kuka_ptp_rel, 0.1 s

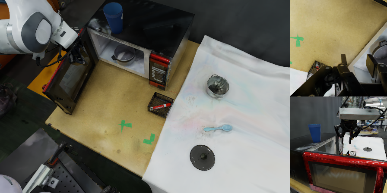R joints 80 20 -49 -126 4 146 75, 519 281 313, 23 -12 -97, 70 71 8, 39. Camera 297 -242 955, 35 29 -89, 64 -77 0

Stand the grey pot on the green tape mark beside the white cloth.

PTP_REL {A1 -5.74, A2 2.54, A3 4.50, A4 1.01, A5 2.27, A6 5.20, A7 -4.97}
GRIP(40.2)
